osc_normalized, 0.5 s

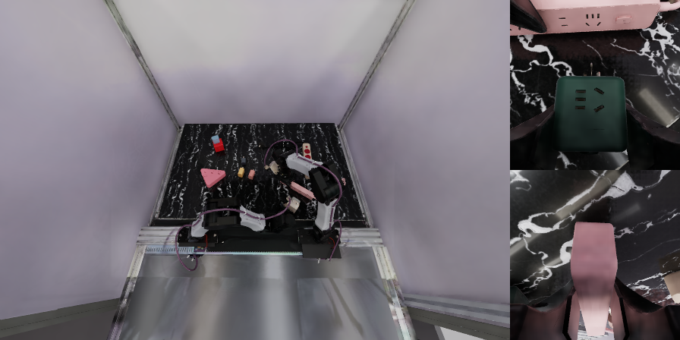R 285 -181 31, 4 -9 -100, 83 -56 8, 27. L 147 -168 37, 76 -53 -37, -58 -81 -2, 58. Camera -168 -2 964, 50 2 -86, 1 -100 -2

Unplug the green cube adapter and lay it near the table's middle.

[0.001, -0.006, -0.048, 0.089, 0.113, -0.095, 1.00, 0.064, 0.277, 0.167, 0.004, -0.007, -0.025, 0.62]
